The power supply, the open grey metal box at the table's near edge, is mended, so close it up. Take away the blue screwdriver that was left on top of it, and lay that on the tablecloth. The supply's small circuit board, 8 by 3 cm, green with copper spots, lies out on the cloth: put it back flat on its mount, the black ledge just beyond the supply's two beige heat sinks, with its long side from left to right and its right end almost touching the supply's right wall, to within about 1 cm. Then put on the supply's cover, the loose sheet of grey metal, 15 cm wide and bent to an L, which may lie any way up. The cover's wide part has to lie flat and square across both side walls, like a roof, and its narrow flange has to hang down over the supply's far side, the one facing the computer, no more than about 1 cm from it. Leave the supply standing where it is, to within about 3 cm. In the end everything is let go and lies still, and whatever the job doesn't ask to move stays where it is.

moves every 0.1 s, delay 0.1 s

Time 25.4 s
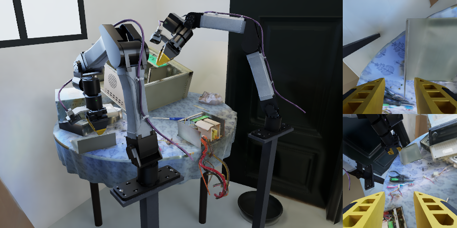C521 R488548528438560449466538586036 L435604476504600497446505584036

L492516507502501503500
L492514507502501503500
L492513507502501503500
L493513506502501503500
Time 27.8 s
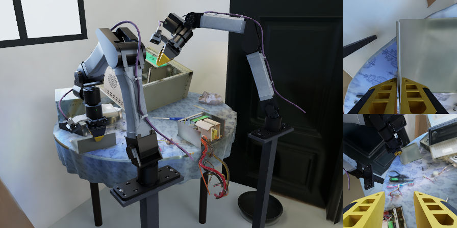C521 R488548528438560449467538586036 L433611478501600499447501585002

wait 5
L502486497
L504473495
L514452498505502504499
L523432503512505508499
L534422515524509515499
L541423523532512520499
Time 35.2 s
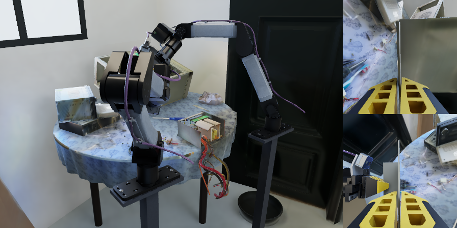C521 R477559520440561448465539585002 L477581500465540584518414548002

R501502500
R501502500
R501502500
R501502500
R501502500
R501502500
R501502500
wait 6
L500501501500500499519
L500500501500500499519
L500501501500501500513
R502498501 L500504499
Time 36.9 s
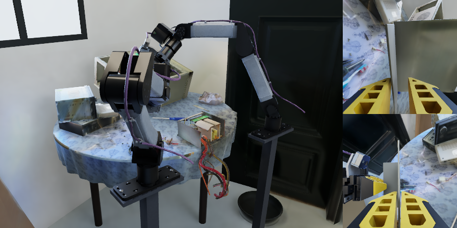C521 R477560520441563450467538587002 L477580500465539585517413547020

R502498501 L500504499
R502498501 L500504499
R502498501 L503500492
R502498500 L507497484
R502498499 L506490469499499500500
L504485458
R499499503503501501499 L478483456498492500500
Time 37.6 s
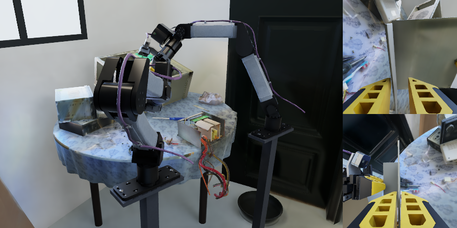C521 R478559518442561446465542584002 L479577496467539586518413546020

R498500506504502502499 L451483458497486501500
R506490499509500505499 L432495458491482502500
R513480493514498508499 L433510458485485503500
R526465488525497513499 L449517464482493501500
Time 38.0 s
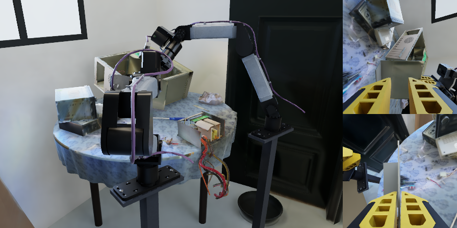C521 R480565521444568453470536588002 L459562482448528581507407537020

R534450482533495519499 L461516471484498499500
R539446477539494522499 L479516481486503498500
R537451480542494523499 L491516489488507497500
R533467487543496523499 L503520497489509496500
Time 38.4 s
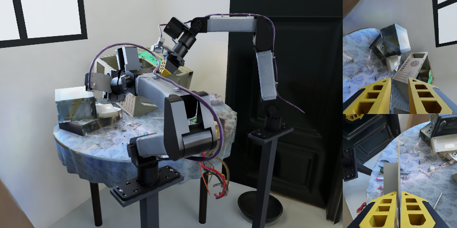C521 R496555513438574473460500592002 L445559473438530572505410542020

R529480493544498522499 L507521500490508495500
R527490495545500522499 L508523501491506494500
R525490496545500524499 L507522500491504494500
R524491497545501527499 L505522498491503495500
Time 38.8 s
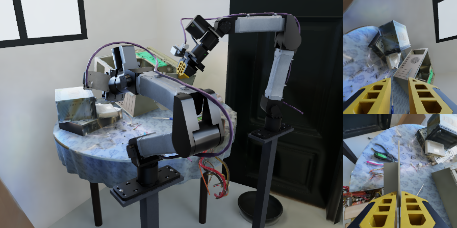C521 R512561506433574498452459578002 L445559473442531575507410543020

R522491499544501529499 L505521497491502495500
R521497499543503530499 L504519497492502496500
R521502499542504531499 L503515497494501496500
R521509498540505531499 L501510498497500498500
